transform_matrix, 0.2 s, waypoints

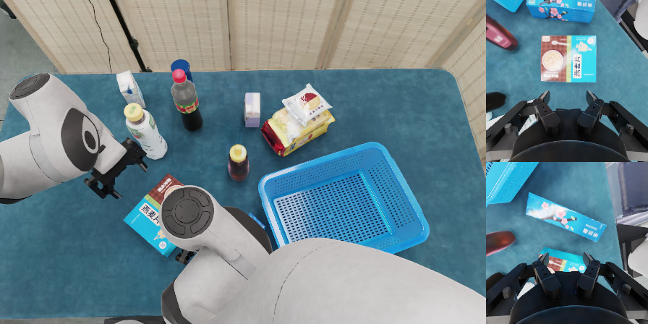R 257 95 116, 8 10 -99, -93 37 -4, 73. L 382 270 108, -15 -20 -97, -81 59 0, 78. Camera 130 -14 851, 38 1 -92, 2 -100 0
right matrix: -0.360 -0.929 0.084 0.257 -0.925 0.367 0.097 0.095 -0.121 -0.043 -0.992 0.116; gripper: 0.073
left matrix: -0.573 -0.805 -0.154 0.382 -0.779 0.593 -0.203 0.270 0.255 0.003 -0.967 0.108; gripper: 0.078

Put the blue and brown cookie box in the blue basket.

right matrix: -0.580 -0.809 0.094 0.264 -0.799 0.587 0.127 0.112 -0.158 -0.002 -0.987 0.093
left matrix: -0.573 -0.806 -0.151 0.382 -0.779 0.592 -0.207 0.270 0.256 -0.001 -0.967 0.092
